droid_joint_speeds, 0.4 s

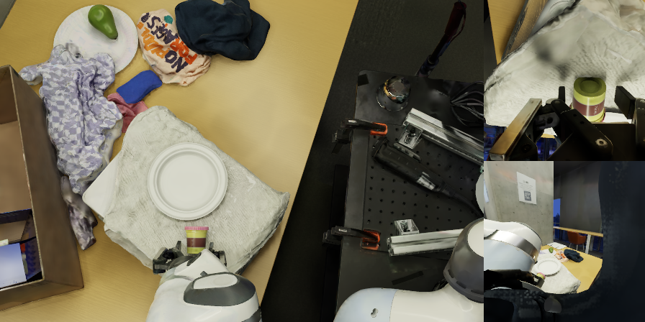R joints 67 70 -55 -77 23 115 103, 641 245 176, 8 -53 -84, 99 14 0, 64. Camera 513 372 1274, 6 -29 -96, -98 -19 0

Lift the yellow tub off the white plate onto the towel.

[0.03, -0.21, 0.00, -0.18, 0.02, 0.08, -0.23, 0.28]
